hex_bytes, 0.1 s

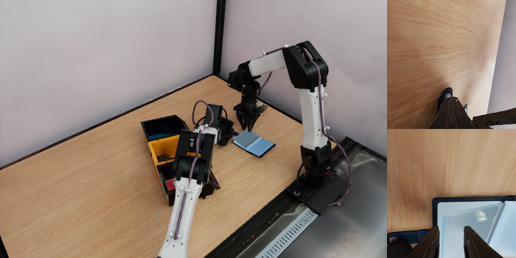R 212 763 919, 3 98 -18, 76 -14 -64, 22. L 150 783 927, 52 53 67, 36 -85 39, 0. Camera 796, 0 64 77, 100 0 0

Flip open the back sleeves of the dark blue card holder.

8008377F28087FE7FDB57800800800800800800FF4
